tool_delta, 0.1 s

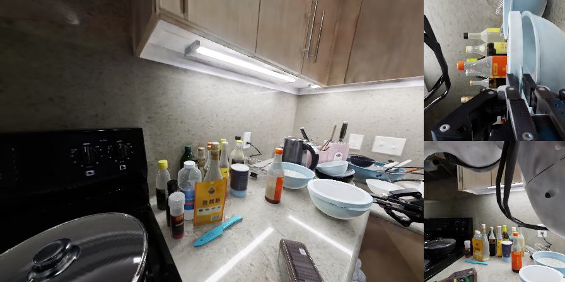R 598 288 429, -79 0 61, 0 100 0, 14. Camera 393, 1 21 98, 100 -3 0

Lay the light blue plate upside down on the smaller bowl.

R500501499500500500486
